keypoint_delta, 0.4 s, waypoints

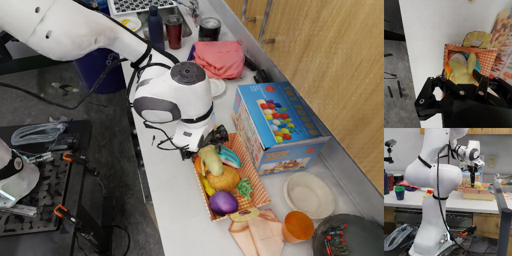R 43 678 431, 15 99 5, 92 -16 36, 84. Camera 800, 0 78 62, 100 0 0

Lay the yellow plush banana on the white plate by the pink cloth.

R509505501505500506497499501
